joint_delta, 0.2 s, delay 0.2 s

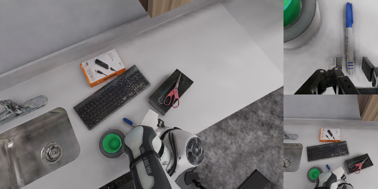R joints 11 -12 -44 -161 47 160 73, 362 -182 22, 38 22 -90, 50 -87 0, 37. Camera 302 -132 776, 28 -15 -95, -48 -88 0

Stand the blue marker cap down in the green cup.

R499498500500497499502463
